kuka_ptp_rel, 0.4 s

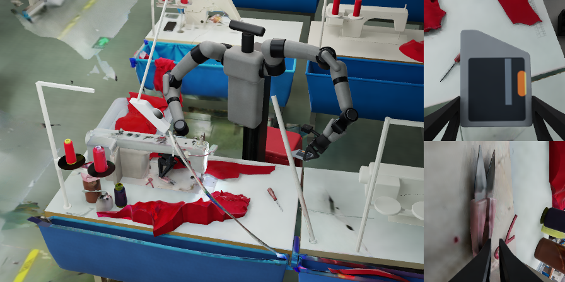R joints -25 42 -58 -102 -35 40 -13, 524 -138 23, 76 8 -65, 64 7 76, 8. L joints -75 94 -102 -71 29 -53 -55, 226 457 193, 18 -52 -83, -98 -8 -16, 68. Camera 2014 1104 1600, -68 -44 -58, -54 84 0

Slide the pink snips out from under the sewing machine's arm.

R: PTP_REL {A1 -0.03, A2 -0.08, A3 0.03, A4 0.07, A5 0.34, A6 0.66, A7 -0.54}
R: GRIP(8.6)
L: GRIP(27.0)
